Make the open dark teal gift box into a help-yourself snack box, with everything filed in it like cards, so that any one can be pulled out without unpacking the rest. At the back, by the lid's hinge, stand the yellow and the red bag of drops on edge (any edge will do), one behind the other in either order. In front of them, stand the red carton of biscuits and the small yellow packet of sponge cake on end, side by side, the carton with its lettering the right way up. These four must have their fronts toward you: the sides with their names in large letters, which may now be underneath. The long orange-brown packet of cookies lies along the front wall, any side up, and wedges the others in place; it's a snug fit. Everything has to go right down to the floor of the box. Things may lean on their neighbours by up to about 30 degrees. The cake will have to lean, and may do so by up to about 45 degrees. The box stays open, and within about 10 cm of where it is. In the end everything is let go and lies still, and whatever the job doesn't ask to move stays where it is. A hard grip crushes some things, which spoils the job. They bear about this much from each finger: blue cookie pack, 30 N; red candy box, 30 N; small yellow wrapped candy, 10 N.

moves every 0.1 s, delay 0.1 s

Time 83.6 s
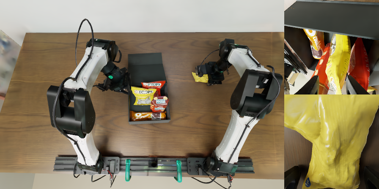C570 R587698343490600500498500600074 L482664314549581469508531595030

R496496502 L465502500
R496496502 L465503501
R497496502502499500488 L466503501
R496496502502499500488 L467504502
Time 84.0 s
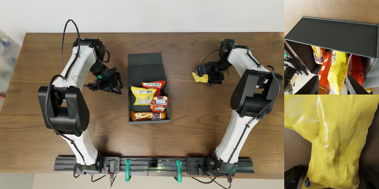C570 R587698343490600500498500600068 L471664314549581469508532595030

R497496501501499500488 L478502502
R497496502501499500494 L487500503502502500500
R497496503502499500492 L498493498514511501500
R497496502502499500494 L502487493525519502500
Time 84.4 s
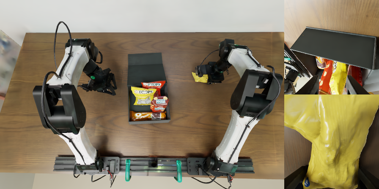C570 R587698343490600500498500600056 L466666314548582469511530595030

R497496502 L505480488534525502500
R498496501 L508472485538529502500
R498497501 L508474483538530503500
R498497501 L508478483537531504500
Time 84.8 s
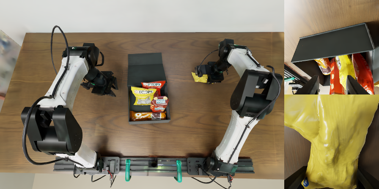C570 R587698343491600501497499600055 L469659309542591492535492593030

R499497501 L508480483536531504508
R499497501 L508480484536531504508
R500497501 L507480483537531505512
R500497501 L508480483537532505508
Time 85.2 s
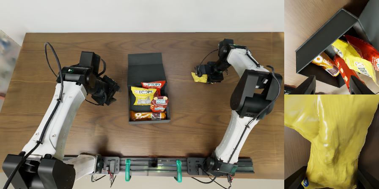C570 R586697343491600501497499600055 L473653304540590517561460568041

R500497501 L509480483537532505511
R501497500 L510480484537532505508
R502497501 L510480483537532505512
R502497501 L511480483538532505508
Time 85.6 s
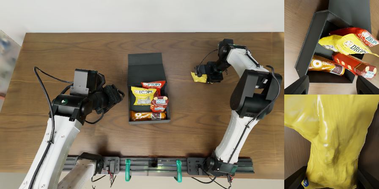C570 R586697343490600501497499600055 L475647299544581540578444527056

R502497501 L514479482538533505511
R502497502 L516479480538534505508
R502497501 L517479480538534504510
R502497501 L517479479538534504507
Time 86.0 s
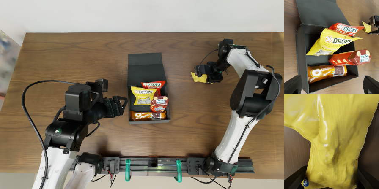C570 R586697343490600501497499600055 L478640293555563555582447479070

R502498501 L517479478538535504500
R502499501 L516478479539534504500
L517477478540535504500
L517478476540535504500
